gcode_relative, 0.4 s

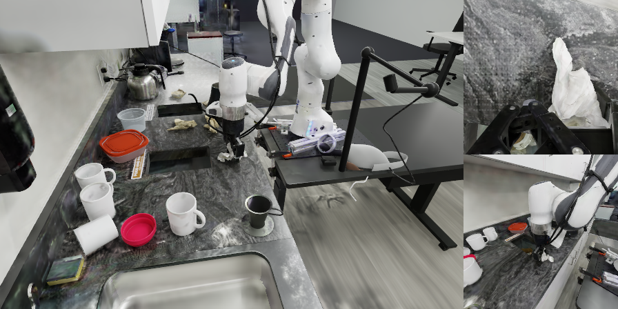R 398 297 21, 0 0 -100, -25 97 0, 59. Camera 518 1109 594, -12 -82 -57, -99 14 -1

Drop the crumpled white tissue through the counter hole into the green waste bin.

G91 G1 X30.6 Y-9.0 Z46.1 A0.0 B0.0 C-2.7 S18.8
